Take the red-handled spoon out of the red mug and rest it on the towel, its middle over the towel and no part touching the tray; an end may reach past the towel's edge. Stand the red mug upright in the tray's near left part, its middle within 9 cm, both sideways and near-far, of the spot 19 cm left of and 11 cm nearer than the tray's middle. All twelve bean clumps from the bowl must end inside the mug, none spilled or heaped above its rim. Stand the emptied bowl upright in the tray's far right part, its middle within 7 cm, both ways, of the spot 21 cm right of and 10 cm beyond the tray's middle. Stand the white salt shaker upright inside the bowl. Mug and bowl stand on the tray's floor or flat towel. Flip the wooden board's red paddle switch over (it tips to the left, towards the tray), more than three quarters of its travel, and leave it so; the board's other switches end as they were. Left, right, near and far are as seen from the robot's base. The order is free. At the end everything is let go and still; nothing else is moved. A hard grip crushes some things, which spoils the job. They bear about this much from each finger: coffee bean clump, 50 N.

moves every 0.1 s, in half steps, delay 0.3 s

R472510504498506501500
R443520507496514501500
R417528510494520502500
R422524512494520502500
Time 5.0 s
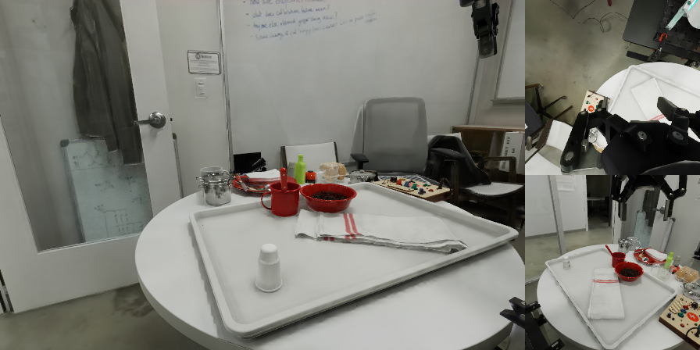C515 R621482396525597496433514427084e627400282

R417522516494520500491
R415520519492524501491
R409520517490526501494
R424514514490522501500
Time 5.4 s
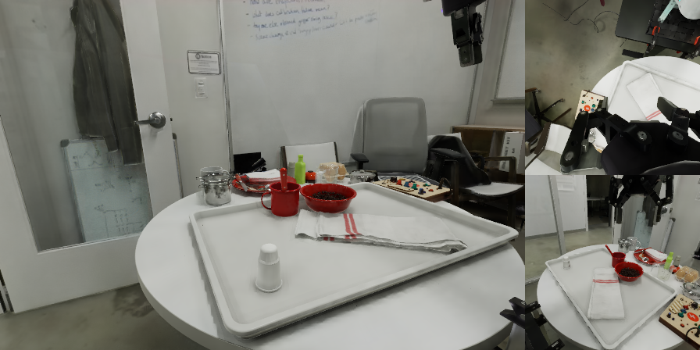C515 R612487396524597493428513432083e625400286

R422516514490522501500
R418516514490524501500
R407518513490526501500
R421514511491522499500
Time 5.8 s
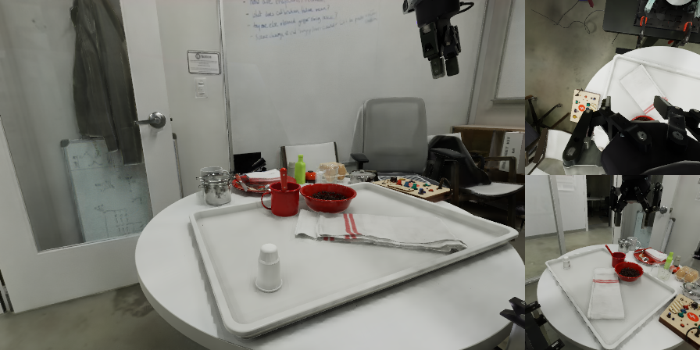C515 R600491398522597489422511439075e620401293

R417516512489522500492
R415518512489524500492
R407520513490526501494
R422514512489522500500
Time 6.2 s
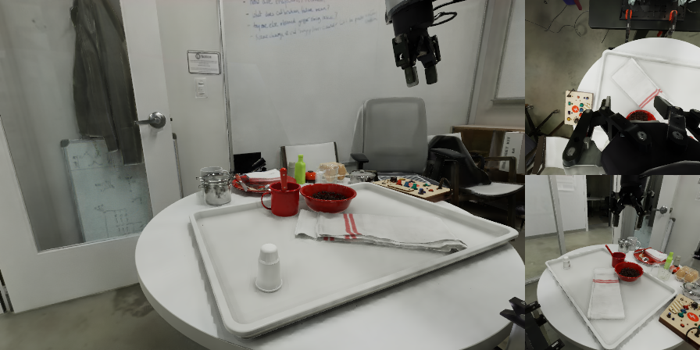C515 R589495400520597484416509446074e616402300

R420516513489522500500
R415518512489524500500
R405520514489526500500
R421516511489522500500
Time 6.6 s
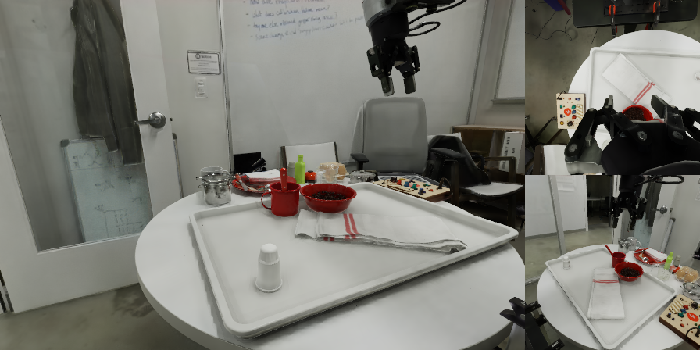C515 R578498401518596479411507455067e611405307

R417516512489522500491
R414518513489524500491
R405520514490526501494
R422516512489522500500
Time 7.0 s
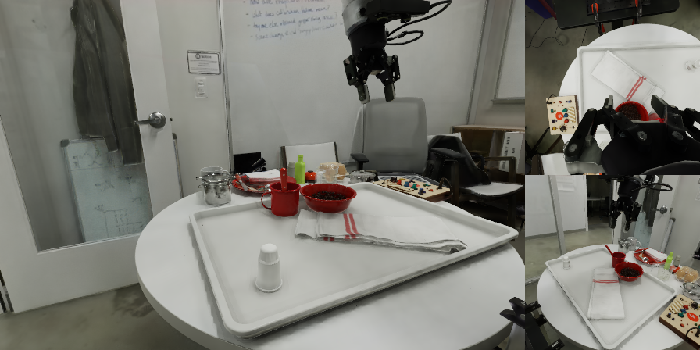C515 R566502402515596475407505464066e606408314

R419518511489522500500
R415518512489524500500
R405520514489526500500
R419516511489520500500
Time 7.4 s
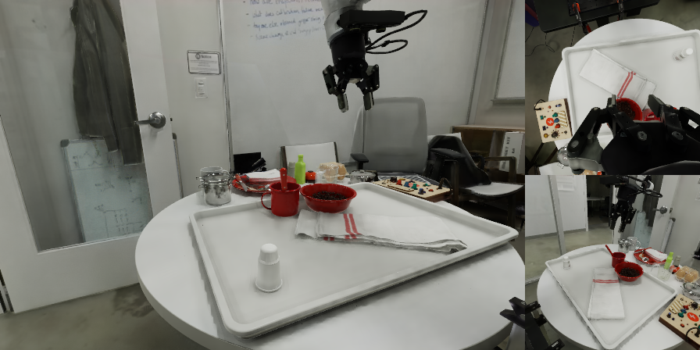C515 R555506404511595471404503473058e601413320

R417518512489520500492
R414520513489522500492
R403522515489526500494
R419516511489520500500
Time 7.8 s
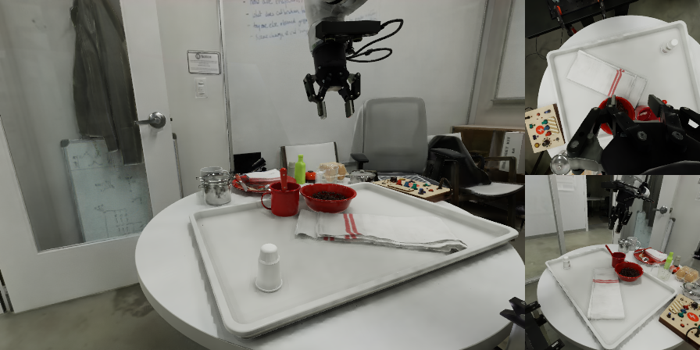C515 R544510405508594467401502483057e596418326

R417520512489522500495
R415522512489524500495
R409524513489524500500
R424520512489520500500
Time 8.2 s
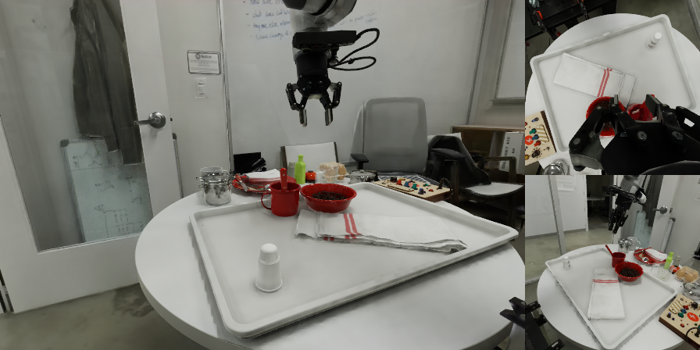C515 R532514407504593463400501493050e591425331

R439530508491516499500
R456534507492512501500
R468534505494508500500
R473530503494508500500
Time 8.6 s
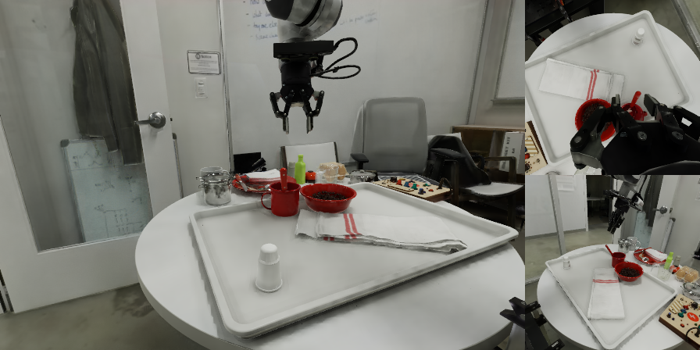C515 R521518408499592461400500502045e586433336

R475524502496506501500
R475520502496506501500
R476516504498506501500
R476514504498506501500
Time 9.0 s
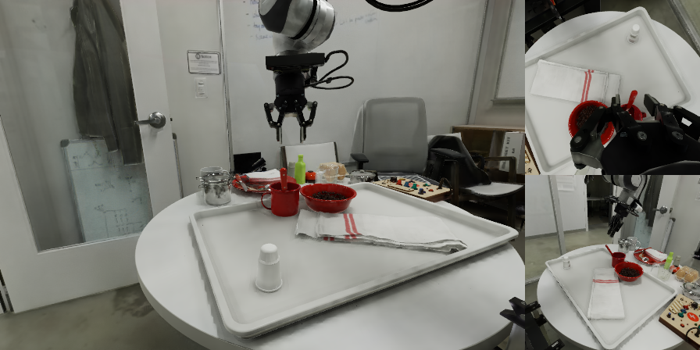C515 R518524409499591458400501505045e584438338

R476516504498506501500
R476516504499506503500
R479512505501506502500
R480506505501506502500
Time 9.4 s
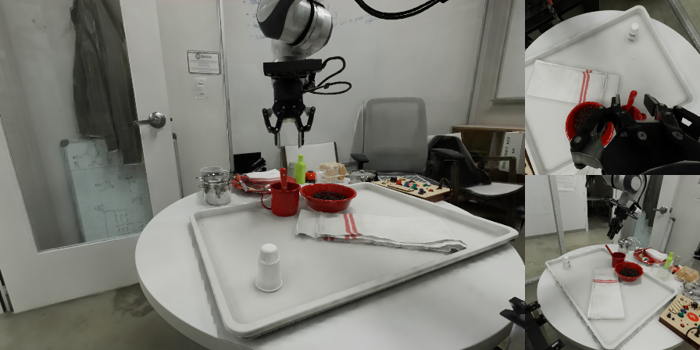C515 R517527408499591458400501506045e583440339

R482502504501506502500
R484498503
R484498503
R484498503
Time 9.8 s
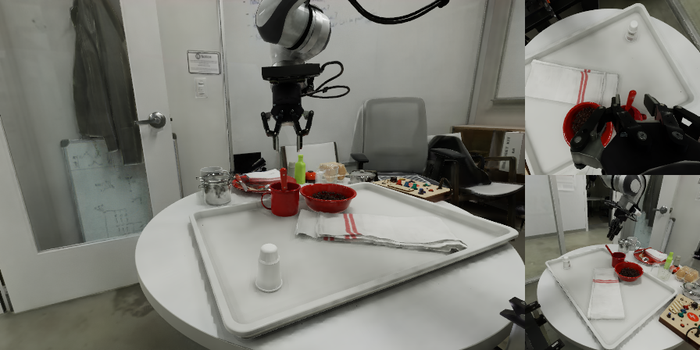C515 R516529409498590457400501506045e583441340

R488498502
R492500503
R496502501
hold
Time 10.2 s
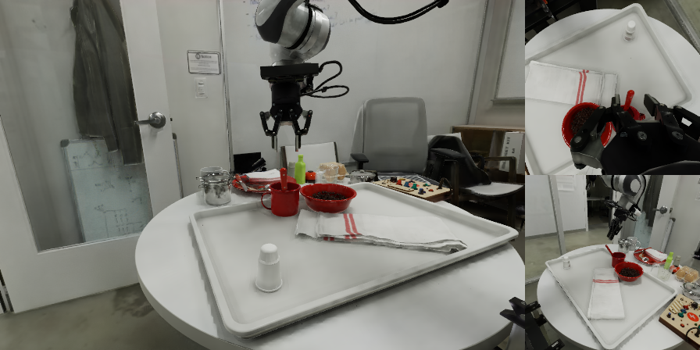C515 R515529409497591458400501508045e582441340

hold
hold
hold
hold
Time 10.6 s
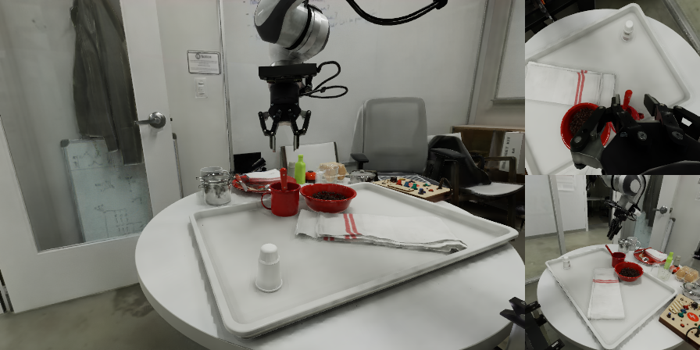C515 R514529409496590458400500509045e582442340

R498528501
R497558499500504500500
R495586498
R495602493497506499500
R501588491
R503568490
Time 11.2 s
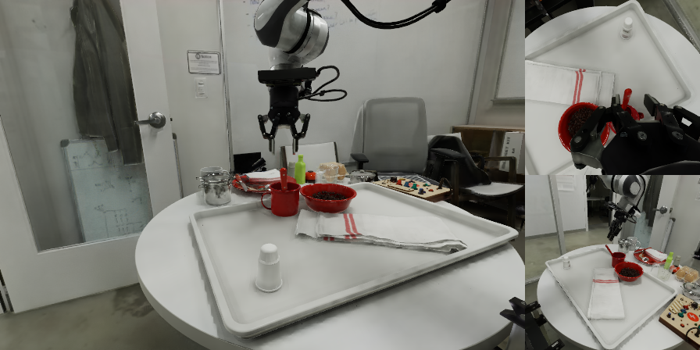C515 R513532410496591458400500510045e582444341

R504542492
R504524492
R504510492
R504502492
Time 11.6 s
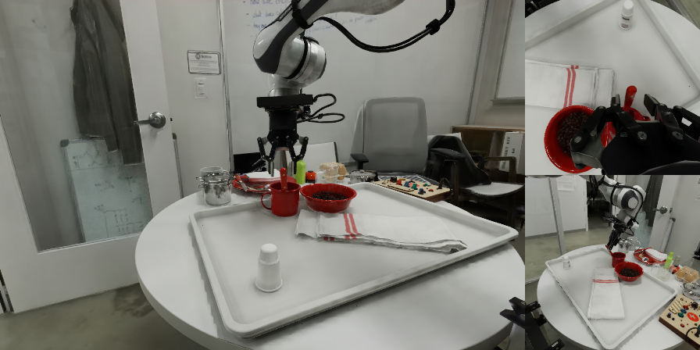C515 R512546410495590457401501512045e580449343

R506500492
R506500492
R506500492500498500460
R506500492500498500460
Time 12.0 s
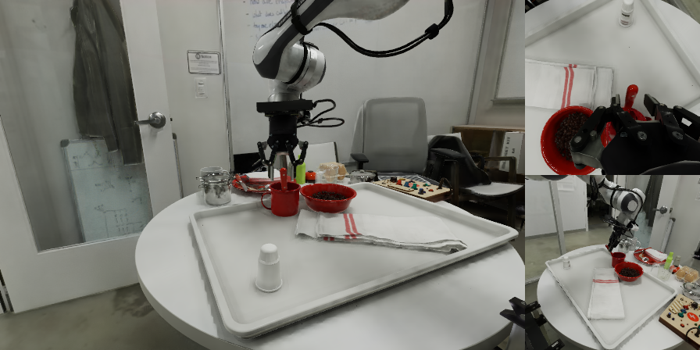C515 R512548410495590457401501512045e580450343

R506500492500498500460
R506500492500498500468
R506496494500498500478
R506494494500498500484
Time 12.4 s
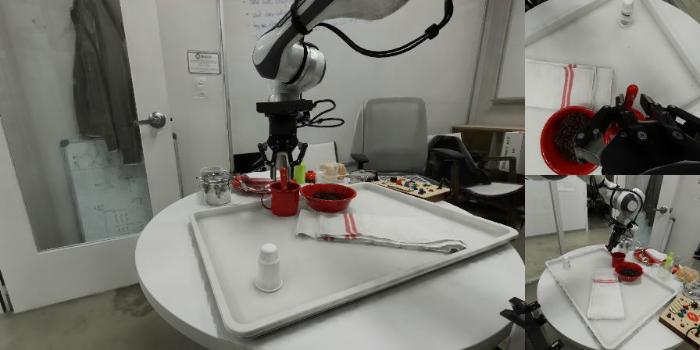C515 R512548409495590457401501512027e580450343

R505494496500498500484
R503496497500498500484
hold
hold
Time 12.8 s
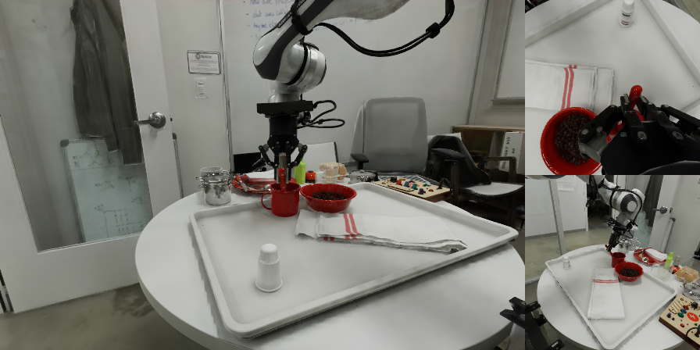C515 R512549409495590457401501512016e580449343

hold
hold
R498454488
R498408475
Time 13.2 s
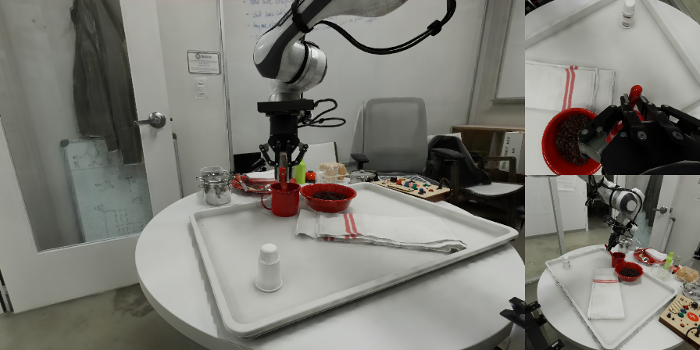C515 R513548408496590457401501512016e580448342

R503368461
R513342445
R538366444503492501490
R558402448506482506490
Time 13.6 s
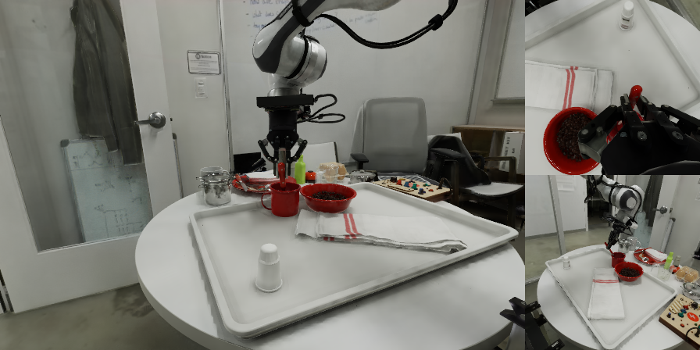C515 R512543408495591458401499511016e581445341

R578450456511470509490
R590486467519462512490
R602510475522458516490
R607520480525456517490
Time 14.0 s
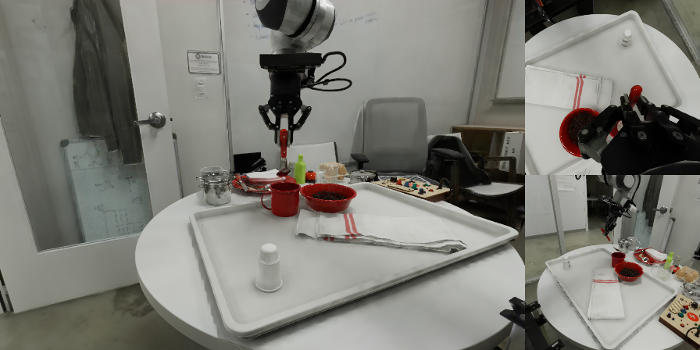C515 R514523402494592461400495505016e585431333

R610520481525454517490
R608518482525454517490
R603518481526454519490
R600518482527452518490
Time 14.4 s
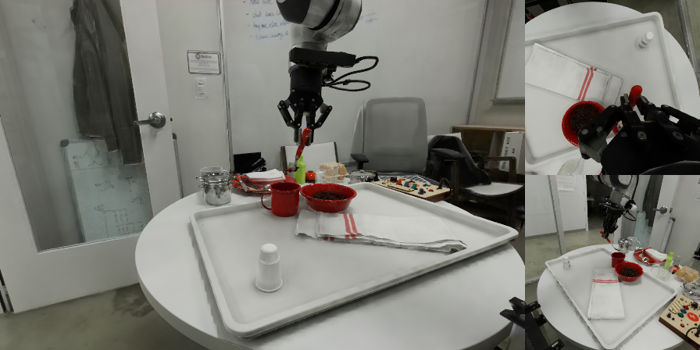C515 R526524399492595469402487484016e593419325

R593522482527452518490
R590524484528452520490
R584528486526454521490
R578530488525454523490
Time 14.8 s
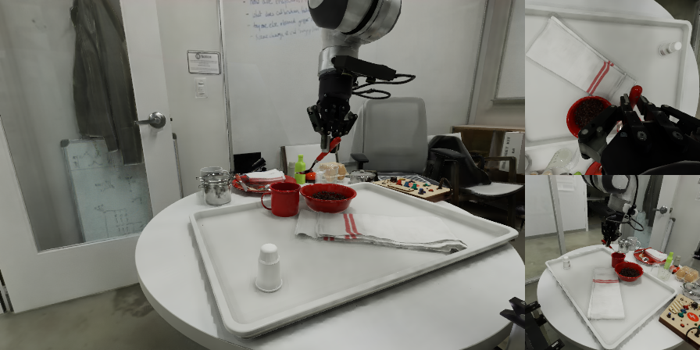C515 R541528398489597478411481460016e601412318

R573534490525454523490
R568536493525454523490
R564540495525454523490
R560542496525454523490
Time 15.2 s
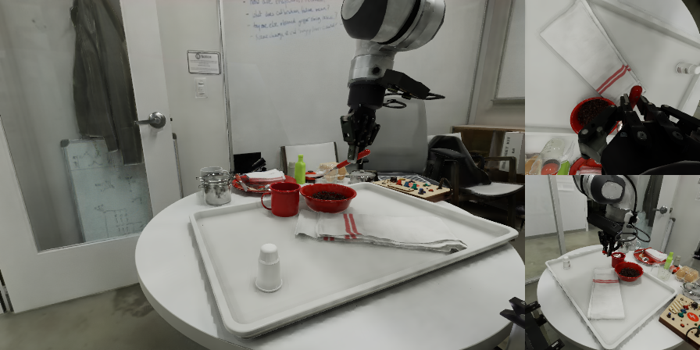C515 R555535395484598487425479437016e607407312

R559542499527454522490
R558544501527454522490
R556542504527454522490
R556544508527454522490
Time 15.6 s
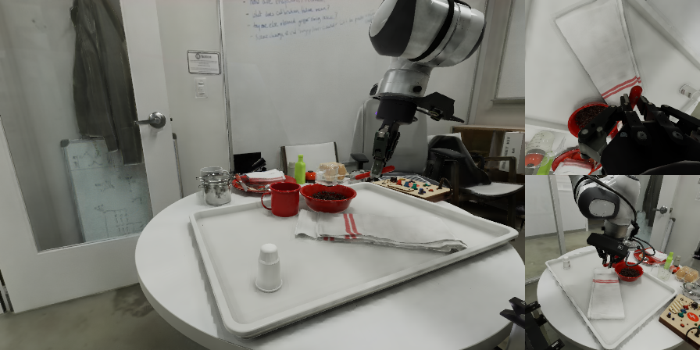C515 R566543393475597494444480419016e611406310

R551550512527452522490
R546556516527452522490
R533566520524458519490
R519568523520466516490
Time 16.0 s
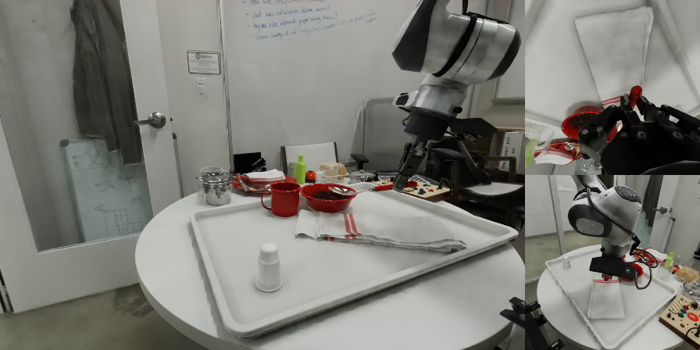C515 R577550390465594498467486407016e613406312

R507562527515474514490
R492554530513480512490
R483546538510486511490
R477538544510490509490
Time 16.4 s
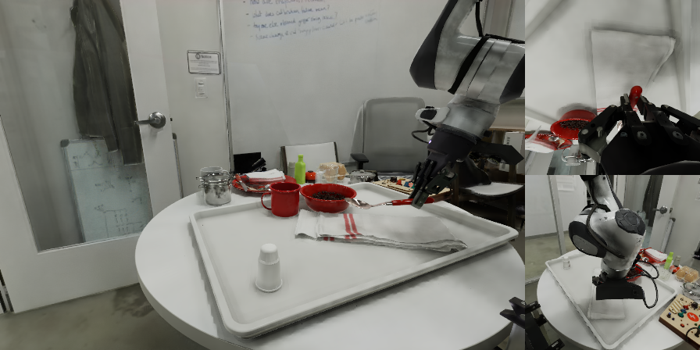C515 R585559387458591500487494401016e616409318

R478532546507494508490
R478528546506496506490
R478524546506496506490
R479524543506496506490
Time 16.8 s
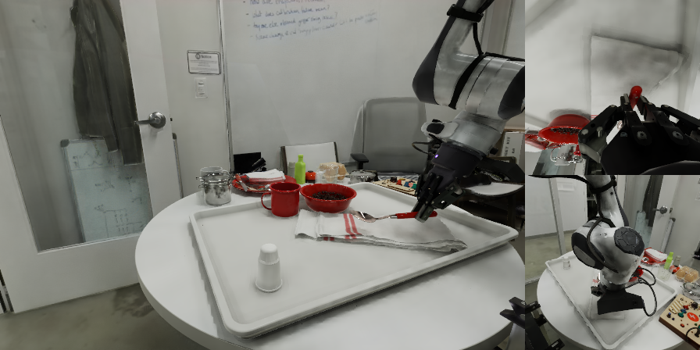C515 R587566386455589499495497400016e616412324

R479524543507498508490
R479522543505498509490
R481516543505500507490
R479510543505500507490
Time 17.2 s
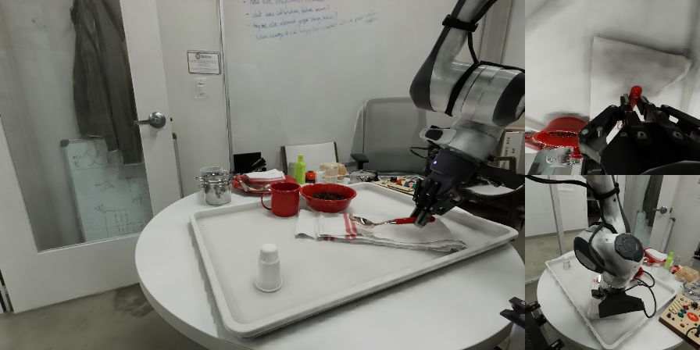C515 R586569386455589499497498400016e616414327

R478504541505500507490
R478502541505500507490
R478502541505502507490
R483502538504502505490
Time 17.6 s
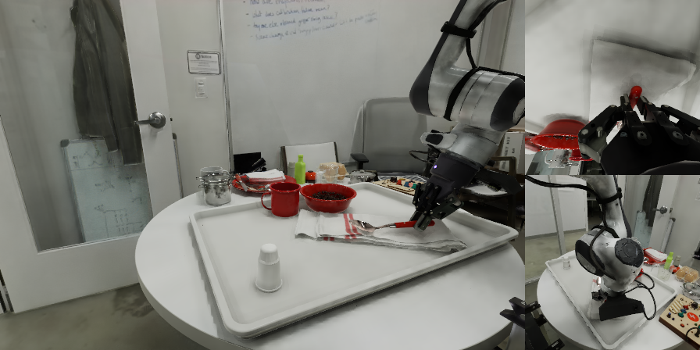C515 R587571386455589499498498400016e616415329

R488504527
R494504515
R498502505
hold
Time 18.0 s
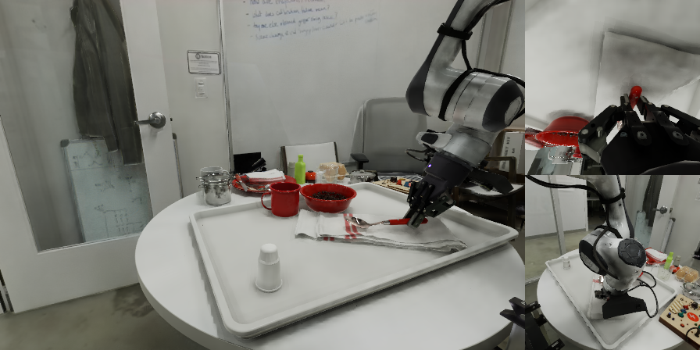C515 R584571390453588501498500400016e617416330

R499496496
R499494496
R501494496
R501494497
